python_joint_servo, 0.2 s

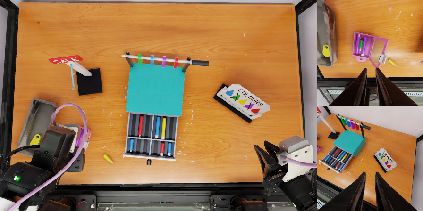R joints 1 51 66 -63 -14 -14, 235 -262 281, 65 25 -72, 35 -94 0, 18. L joints -19 72 51 -65 -5 -16, 200 253 108, 9 5 -100, -5 -100 -5, 17. Camera 298 -3 755, 8 -2 -100, 0 -100 2
right.servo_j([0.012, 0.891, 1.156, -1.094, -0.237, -0.249])
right.gripper.move(0.018)
left.servo_j([-0.339, 1.261, 0.896, -1.140, -0.082, -0.272])
left.gripper.move(0.017)

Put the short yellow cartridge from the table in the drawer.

left.servo_j([-0.596, 1.183, 0.825, -1.198, -0.166, -0.896])
left.gripper.move(0.018)
